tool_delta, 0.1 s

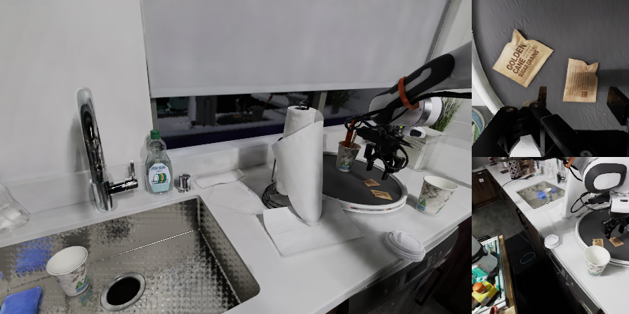R 554 395 758, 1 100 3, -32 -3 95, 66. Camera 468, 2 42 91, 100 -5 0

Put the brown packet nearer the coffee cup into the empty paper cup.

R495513533503502504499
